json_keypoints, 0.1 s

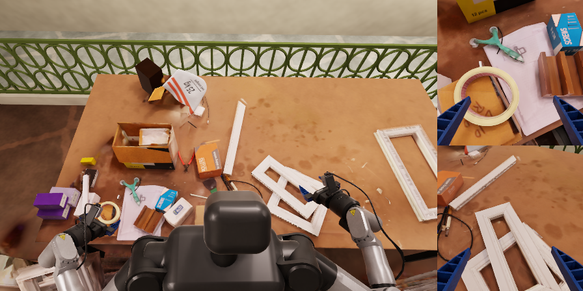R 344 -413 269, 76 32 -57, 39 -92 1, 102. L 231 507 174, 61 -28 -74, -42 -91 -1, 102. Camera -98 21 1346, 52 -2 -86, -2 -100 1
{"right": {"points": [253.2, -451.3, 337.7, 320.1, -357.0, 268.5, 367.7, -469.5, 269.1]}, "left": {"points": [157.5, 540.6, 262.7, 205.1, 451.4, 173.9, 256.9, 562.0, 174.5]}}

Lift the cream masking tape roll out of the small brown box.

{"left": {"points": [153.7, 543.5, 261.3, 201.0, 454.2, 172.2, 252.5, 565.0, 172.3]}}
